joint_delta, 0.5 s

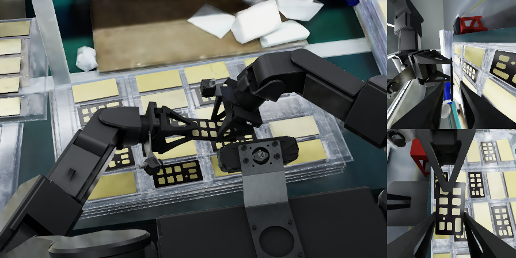R joints -56 25 63 -71 -58 51 55, 475 -32 112, -1 56 -83, 100 0 -1, 53. L joints 38 -25 -48 73 -60 -5 59, 471 29 118, 0 -97 -25, 0 25 -97, 31. Camera -355 150 1170, 62 -10 -78, -16 -99 0

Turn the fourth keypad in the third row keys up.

R500500500500500500500493 L500485504505508503509506
